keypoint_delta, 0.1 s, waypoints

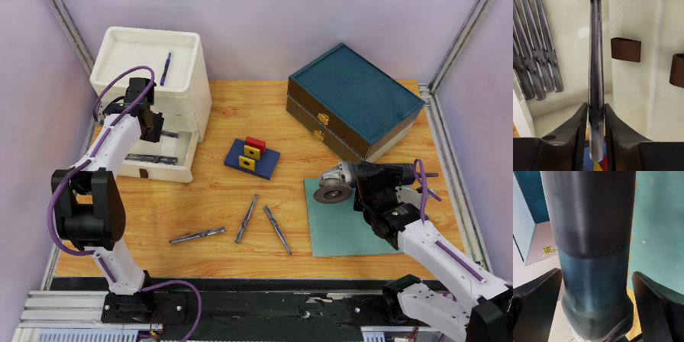R 265 827 462, 28 57 77, -1 81 -59, 71. L -293 824 610, -30 82 49, 20 -45 87, 14. Camera 971, -1 86 50, 100 1 0

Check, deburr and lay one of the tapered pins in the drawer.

R497492506498518482496455537 L478550504486512472493497494
